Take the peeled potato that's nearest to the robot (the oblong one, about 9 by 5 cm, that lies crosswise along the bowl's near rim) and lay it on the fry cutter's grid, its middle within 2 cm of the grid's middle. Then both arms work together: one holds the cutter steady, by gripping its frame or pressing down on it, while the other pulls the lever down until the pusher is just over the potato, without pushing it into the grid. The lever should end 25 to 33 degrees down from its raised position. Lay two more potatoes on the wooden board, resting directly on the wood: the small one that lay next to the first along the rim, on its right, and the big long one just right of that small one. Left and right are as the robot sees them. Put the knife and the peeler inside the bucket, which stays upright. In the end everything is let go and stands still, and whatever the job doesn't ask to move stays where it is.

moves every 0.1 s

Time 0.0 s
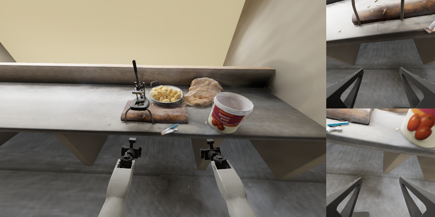C539 R588690358508563577599486501090e581658208 L446688362492561579599514498089e452658209 E500538

R496494502500496501500 L501488493502503499500 B500500498
R494489503499491503500 L499473487503506497500
R491478507499485505500 L498456477505510496495
R491469510499481505500 L494448470507512496495
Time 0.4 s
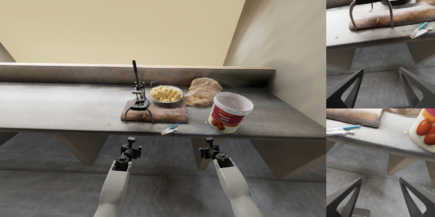C539 R583685359492564577598492516090e588657210 L449676356506556583599508487086e447657203 E500538

R490463512499478505500 L493442467508513496494
R490461513499477506500 L496442466507514495500
R489461514499477506500 L499440467507514495494
R490462514499477506500 L498440467508514495500
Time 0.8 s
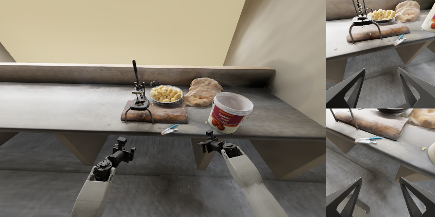C539 R574670363461562568588503548090e607651220 L449653343528546584595501468079e433653192 E500538

R490463514498477503495 L499441467508514495494
R492464514497478499495 L500442466507514495500
R492462515496478495489 L501441467508514495494
R492460516496478492492e541457556 L501441468508514495500e469483483
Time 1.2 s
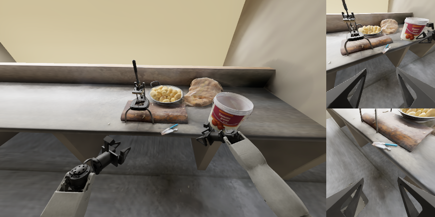C539 R567658366442565549568506573079e622641235 L450630330549533581586497449072e422648184 E500538

R491460515495477490487e538451561 L501442467508514495494e471483486
R490457515494474489492e532445566 L502442467507514496500
R489454516493472488487e525441572 L502442468508514495494
R488451518492469487492e518436578 L504442468508514494500
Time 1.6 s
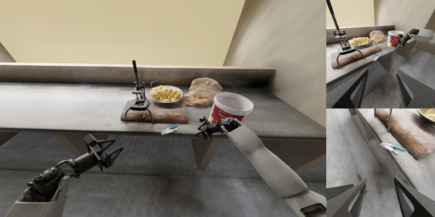C539 R562650368438572532551506586062e629630250 L451606317567520571573496432065e413642180 E500538

R489459517492470488491e511440573 L503442468508514495494
R491466516492471488500e505445568 L503441468507514495500e481491504
R496482514494477490500e501458553 L503442469507514495495
R499496513496483492500e497471539 L503444470507514495500
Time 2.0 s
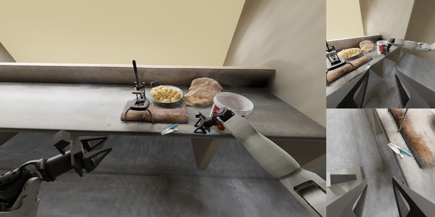C539 R558646370439578514532507595056e631621262 L453584303582506557557497418058e408640181 E500538

R503507511497490494500e496483524 L502456477506510496500
R505513509499497497500 L501464483506507497500
R503509503 L500481491503504499500e489494504
R502507499 L500492497e490494500
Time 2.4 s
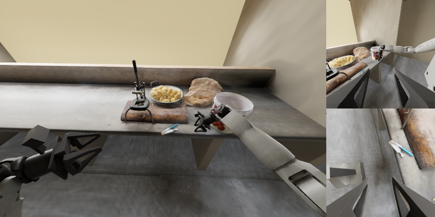C539 R560648373441580510526507596056e630617268 L454572297588499548548499412058e405639184 E500538

R500504499
R501503499 L498499501
R501503500 L498499501
R501502500
